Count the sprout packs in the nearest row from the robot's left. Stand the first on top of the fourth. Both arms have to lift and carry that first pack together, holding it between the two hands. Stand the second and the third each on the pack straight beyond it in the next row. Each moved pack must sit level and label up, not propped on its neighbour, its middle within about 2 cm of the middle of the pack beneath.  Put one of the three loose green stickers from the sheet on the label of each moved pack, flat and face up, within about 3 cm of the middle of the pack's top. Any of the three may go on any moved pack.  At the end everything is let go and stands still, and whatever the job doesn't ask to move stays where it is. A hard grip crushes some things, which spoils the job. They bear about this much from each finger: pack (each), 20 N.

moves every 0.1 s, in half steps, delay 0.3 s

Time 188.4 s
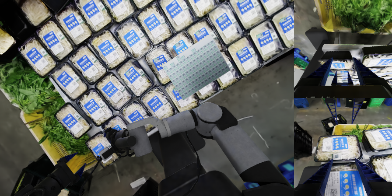C597 R446684170438567458444500583072e551630214 L410684150528594519445499583070e428604086

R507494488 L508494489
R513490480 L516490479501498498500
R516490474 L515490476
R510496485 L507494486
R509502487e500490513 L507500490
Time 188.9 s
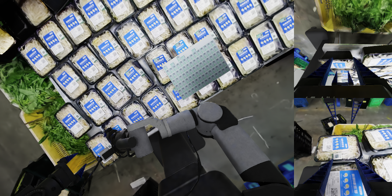C597 R447683168438567459444500583072e552630214 L412683148528594520444499583070e428603084

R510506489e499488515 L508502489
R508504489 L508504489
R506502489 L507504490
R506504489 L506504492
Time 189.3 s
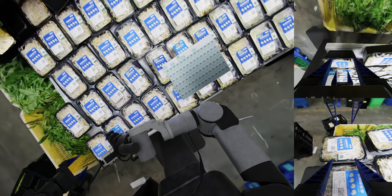C597 R448683166438567459445500583072e552630215 L413683146528594520444499583070e430602081

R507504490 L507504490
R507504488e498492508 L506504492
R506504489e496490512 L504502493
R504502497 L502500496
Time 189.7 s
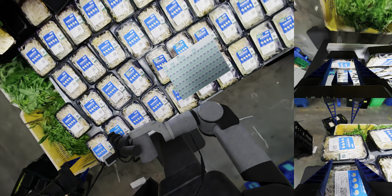C597 R450684164438567459444500583072e553630216 L415683144528594520444499583070e431602079

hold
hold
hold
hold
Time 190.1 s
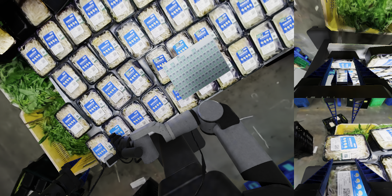C597 R450684163438567459444500583072e553629217 L415684143528594520443500583070e431602078

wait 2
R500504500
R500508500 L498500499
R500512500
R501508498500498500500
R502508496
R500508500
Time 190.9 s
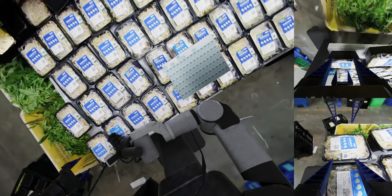C597 R450685163438567459444500583072e553629217 L415684143528594520444499583070e431602078

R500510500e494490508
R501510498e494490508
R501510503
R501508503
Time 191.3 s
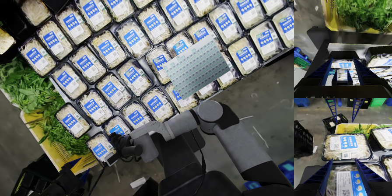C597 R450686163438566458444500583072e552629217 L415684143528594520444499583070e431602078

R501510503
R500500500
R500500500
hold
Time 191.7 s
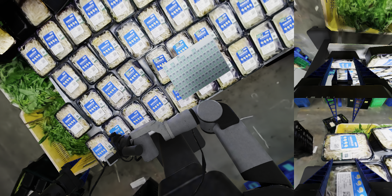C597 R450687163438566458443500582072e552628217 L415684143528594520444499583070e431602078

hold
R491502495 L502506501
R483502489 L504512502
R480502487 L507522504
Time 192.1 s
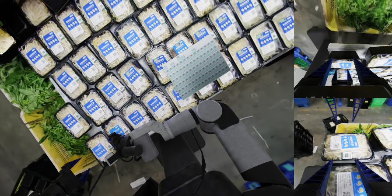C597 R450687163438567458443500582072e551628217 L415684143528594520444499583070e431602078

R479502489 L508526506
R481502490 L508528506
R481502488 L508530506
R503504504e500488513 L509530505
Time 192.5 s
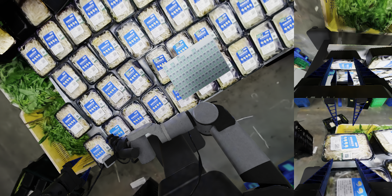C597 R446687160438566458443500582072e548627215 L416687143528594520444500583070e432604079

R525504520e522488532 L511530506
R525508520 L508528506
R512508504 L508524506
R499514493 L508514506
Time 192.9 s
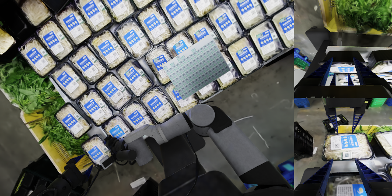C597 R445687160438567458444500583072e546627215 L417692144528594520444499583070e432607080

R491518491 L511506506
R491514491 L508502506
R492512494 L509500505
R492512494e488494498 L509500505
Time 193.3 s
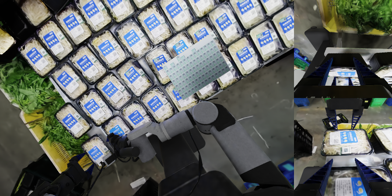C597 R447689161438567458443500582072e547626216 L418696145528594520444499583070e433609081

R493512492e487492500 L509502505
R495508497 L507502504
R493504496 L510502503
R491500495 L511502506
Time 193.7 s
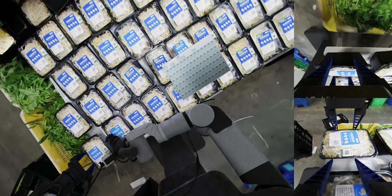C597 R445692160438567458443500582072e545626215 L419696146528594520444499583070e433609081

R492500494 L512502507
R490500493 L516502508
R492496494 L516502508
R493492492e493490505 L515500506
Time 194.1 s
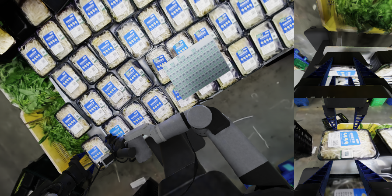C597 R444692159439567458444500583072e544625214 L419696146528594520444499583070e433609081

R493492492e494490506 L515500506
R493490492 L514500507
R493490492 L514500507
R493490492 L514500507
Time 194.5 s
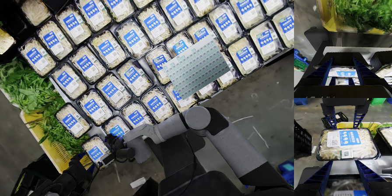C597 R444693159439568459444500583072e542625214 L420696146527594519444499583070e433609081

R493490492 L514500507
R493490492 L514500507
R493490492 L514500507
R496480491 L515488506
R497468489 L516478504
R495452488497498505500 L515464501
R493444487497498505500 L513456500
R498440492 L518452505
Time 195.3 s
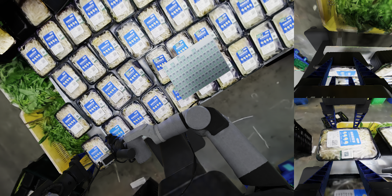C597 R444692159440568459444500583072e543624215 L420694146527594519444499583070e433608080

R503438495 L521452507
R511440501 L531452514
R517442507 L537454520
R525446513499500502500e517472536 L543458525
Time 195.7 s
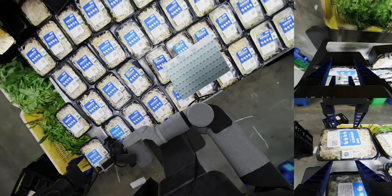C597 R445684159439568459444500583072e543622218 L421686146527594519444499583070e433604078

R528448515e519470537 L547460527
R533456520501498503500 L552466530
R536464521502498501500 L555472533
R539474530 L559480543
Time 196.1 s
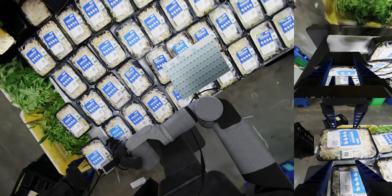C597 R452674163440568459444500583072e548617225 L428677150527594519443499582070e432600077

R542480536500498500500 L561488548
R546486538 L565494552
R545490540502498501500 L564496554
R546492540501500498500 L566496555
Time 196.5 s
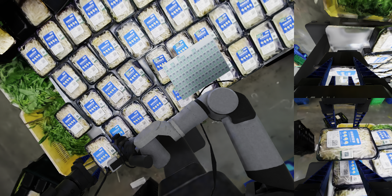C597 R461671170441570460444500583072e556613232 L437673157527594519443500582070e430600080

R546492540501500498500e557490517 L567496553
R546492540e561490514 L567496553
R547494539500498500500 L569494554
R546492540501498498500 L569494554
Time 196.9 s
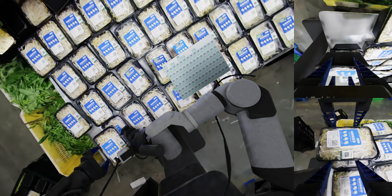C597 R472671180443573461444500583072e567608237 L448673167527594519443499582070e427605088

R546492540 L567494553
R546492542502500501500 L567494553
R546494540501500498500 L567494553e513546566
R546494540501500498500 L567496553e516544567
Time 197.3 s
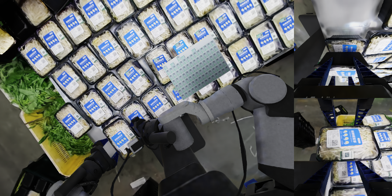C597 R482671189445575462443500582072e578604240 L458673176527594519443500582070e427611097

R544494541e556482496 L567496553
R544492541502500501500e556484493 L565494552
R544494541501500498500 L567494553
R544494541 L567494553
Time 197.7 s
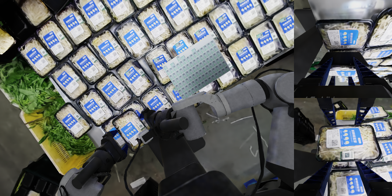C597 R493671199448577464443500582072e589598241 L469673186527594519443499582070e429619110

R546494542501500498500 L567494553
R543494543 L567494553
R543496543503500499500 L567494553502498496500
R540498539 L562496549e519498562
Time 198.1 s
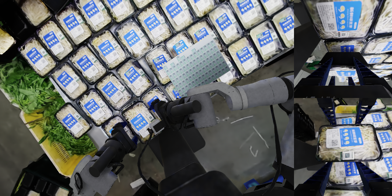C597 R506671210450579465443500582072e601592240 L482673197527594519444499583070e433624126

R533498531 L557498542e515492553
R516498517 L540496528
R512502511499500502500 L535500523
R512502511 L535502523
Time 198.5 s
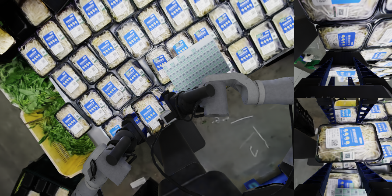C597 R516672219452581466442500582072e608587238 L492674206527595519443500582070e437625137

R512502511 L534502520
R505502507e511510492 L529502518
R503504504e508514493 L527502514e504496514
R502504501 L523502512e502494513
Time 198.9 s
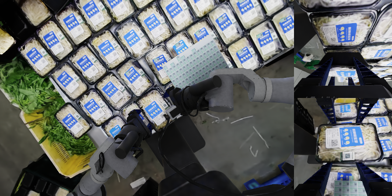C597 R520673222452581466442500582072e611586236 L496675209526595519443499582070e440625142

R498500499 L521498511
R496498498 L519498508
R495500497 L519500508
R493504496 L516502508
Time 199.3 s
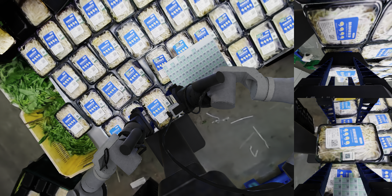C597 R522675223452581466443500582072e613587235 L498677211526595519443499582070e441625144

R493506496 L517504507
R491504495 L515502506
R492500494 L514498503
R492498494 L514496503
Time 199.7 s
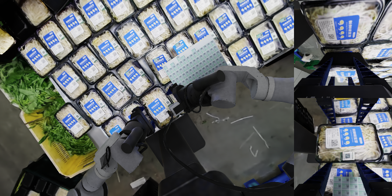C597 R523676224452581466442500582072e613588235 L499678211526595519443499582070e441625144

R492496494 L514496503
R492496494 L512496502
R492496494 L512496502
R492496494 L512496502
R492496494 L512496502
R492496494 L512496502
R504494500 L505496498
R514492507 L498496492
R519486515502502496500 L485490485
R524482519506502494500 L477486479
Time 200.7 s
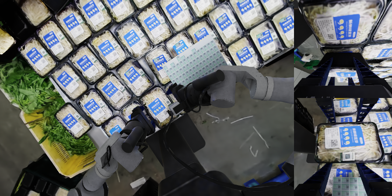C597 R523676224452581466442500582072e613588235 L499678211527594519443499582070e441626144

R505460507510498489500 L468470472
R492444498511498483500 L460460465
R465444481510496489500 L460464465
R451458474507498495500e459514521 L464474465
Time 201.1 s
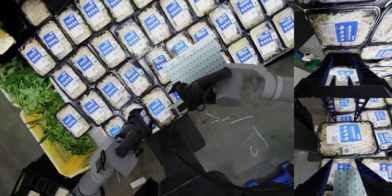C597 R526673227454583468443500582072e615584234 L495675208528594520443500582070e438624140

R442474465e452532522 L465488463
R436484464 L461496463
R456490472 L474500473
R462496473 L468502472
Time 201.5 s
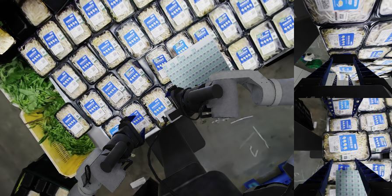C597 R518663222461588473443500582072e607584238 L485669200528594520443499582070e431620132

R455500469 L454504462
R460500472 L457504466
R464502474 L460504465
R459504471 L453506461
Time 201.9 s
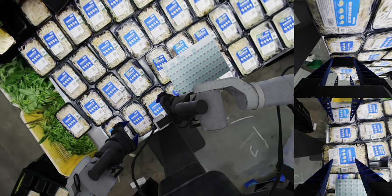C597 R508662216460588473443500582072e598588241 L477670194528594520443499582070e427617122

R460502472 L455508465
R459508474 L455508465
R453516469 L448512461
R463514471 L456512468
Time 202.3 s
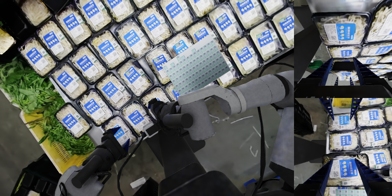C597 R501662211460588473443500582072e590592243 L468670188528594520443499582070e425613112

R464522474e455534492 L461514470
R455534469e446544487 L456518468
R464530470 L461518470
R467534473 L463518471
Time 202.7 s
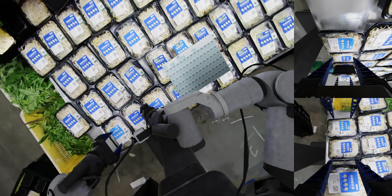C597 R493665205460588473443499582072e580597243 L459672181528594520443499582070e424609102

R457540470 L460518468
R461534470 L461518470
R465530477 L467518473e510500476
R465530477 L467518476e511504479
